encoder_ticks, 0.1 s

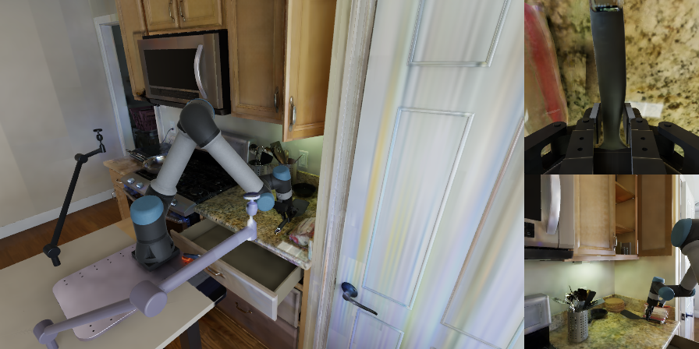R joints -224 -60 112 -152 -79 130, 550 -282 60, 25 3 -97, -11 99 0, 20. Camera -402 -888 790, 71 57 -40, 63 -78 0
-504,1368,3326,320,1152,3530,20

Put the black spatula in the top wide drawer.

-550,1317,3378,364,1183,3316,0
